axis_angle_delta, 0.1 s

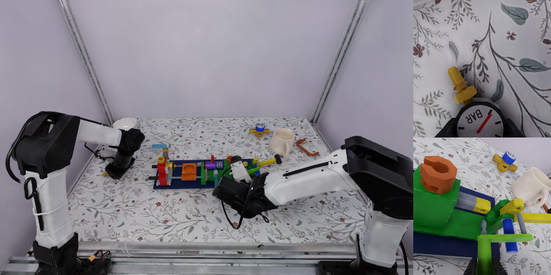R 275 -127 91, 88 -19 -44, 4 -88 46, 12. L 364 404 15, 16 50 -85, 94 -33 -2, 43. Camera -173 6 660, 77 2 -64, 1 -100 -2

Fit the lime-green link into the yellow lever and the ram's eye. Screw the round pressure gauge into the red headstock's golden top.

right position: 0.3 0.0 0.0; rotation: 0.49 -0.55 -0.68 0.7; gripper: 0.0
left position: 0.0 0.0 0.0; rotation: 0.64 -0.10 0.77 0.1; gripper: 0.1
